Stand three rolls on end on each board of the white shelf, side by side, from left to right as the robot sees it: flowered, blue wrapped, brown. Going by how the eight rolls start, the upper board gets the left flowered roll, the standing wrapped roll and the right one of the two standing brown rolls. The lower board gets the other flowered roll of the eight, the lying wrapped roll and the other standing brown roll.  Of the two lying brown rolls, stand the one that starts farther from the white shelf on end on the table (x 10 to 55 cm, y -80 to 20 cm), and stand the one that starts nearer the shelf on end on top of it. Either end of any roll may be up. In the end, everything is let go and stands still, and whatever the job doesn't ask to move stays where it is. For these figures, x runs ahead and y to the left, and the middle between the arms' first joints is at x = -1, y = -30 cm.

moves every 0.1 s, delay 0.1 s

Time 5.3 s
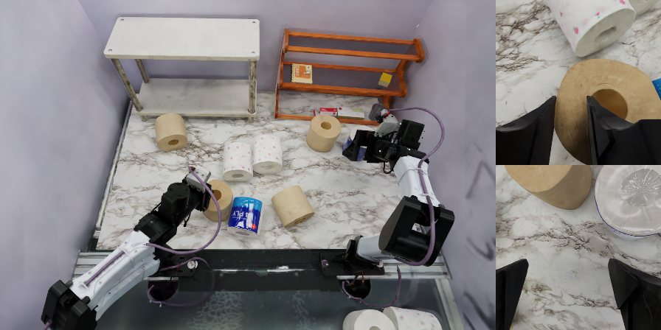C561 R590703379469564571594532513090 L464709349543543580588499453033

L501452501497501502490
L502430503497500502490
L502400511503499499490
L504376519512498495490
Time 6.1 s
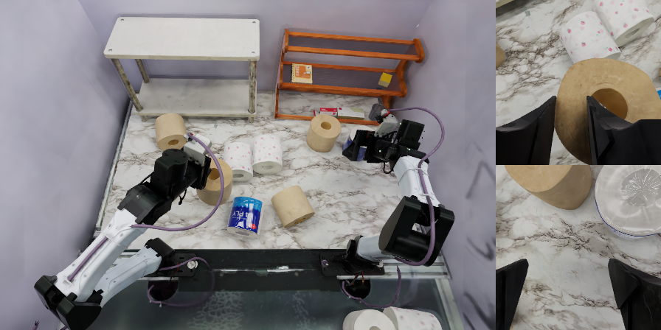C561 R590703379469564571594532513090 L465677355537547580589505455033

L492417595539481492490
L492418592540482491490
L493418578539485489490
L494418568537488488490
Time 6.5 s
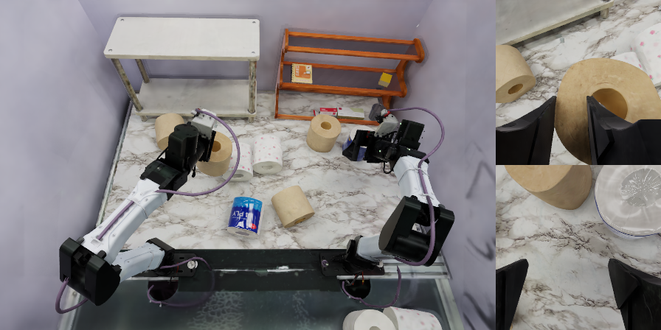C561 R590703379469564571594532513090 L463678379522541589594515470033

L496425551532491489490
L497432539526494490490
L498430527524495490490
L499429520523497490490
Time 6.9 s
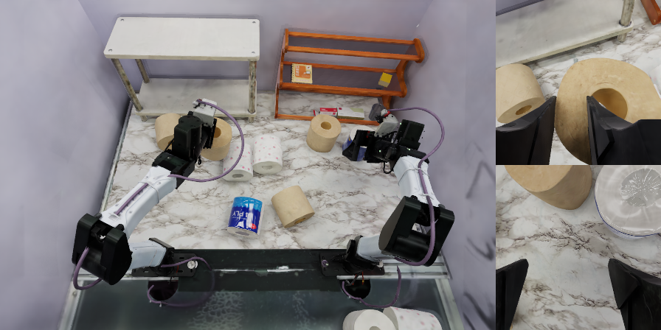C561 R590703379469564571594532513090 L463679391516534593596517477033

L499427517523497490490
L499427516523497490490
L499428516523497490490
L499428516523497490490
